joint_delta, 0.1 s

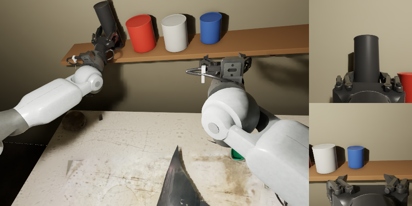R joints 47 28 -66 110 112 -16 51, 688 -249 515, 97 0 -26, 0 -100 0, 89. L joints -39 -65 87 -52 -102 -23 -27, 913 211 542, 97 0 26, 0 -100 0, 63. Camera 157 -210 894, 64 27 -72, 18 -96 -20

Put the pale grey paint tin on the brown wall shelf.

L507495498511498500504458
